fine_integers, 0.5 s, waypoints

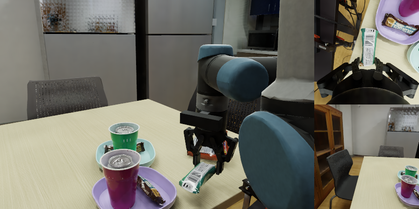R 336 -56 65, 0 0 -100, 97 26 0, 49. Camera 17 401 389, 72 -63 -28, -66 -75 0
33572,-5619,6510,-19119,-24918,28,4927

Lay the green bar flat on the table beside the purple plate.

33559,-5693,2714,-19138,-24911,32,1503
